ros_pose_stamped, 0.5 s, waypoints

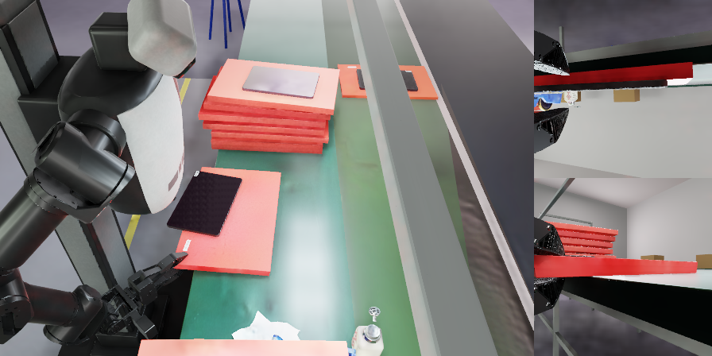R 65 -25 11, 67 74 0, 0 0 -100, 21. L -21 210 32, 96 -27 0, -2 -5 100, 39. Camera 341 -747 1013, -4 73 -68, 100 6 0
right_pose: {position: {x: 0.0650, y: -0.0245, z: 0.0113}, orientation: {x: -0.661, y: 0.253, z: -0.253, w: 0.659}}
right_gripper: {position: 0.0214}
left_pose: {position: {x: -0.0214, y: 0.2097, z: 0.0324}, orientation: {x: 0.574, y: 0.412, z: 0.444, w: 0.551}}
left_gripper: {position: 0.0389}

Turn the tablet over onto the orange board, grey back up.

right_gripper: {position: 0.0000}
left_pose: {position: {x: -0.0190, y: 0.2128, z: 0.0259}, orientation: {x: 0.552, y: 0.445, z: 0.444, w: 0.548}}
left_gripper: {position: 0.0380}
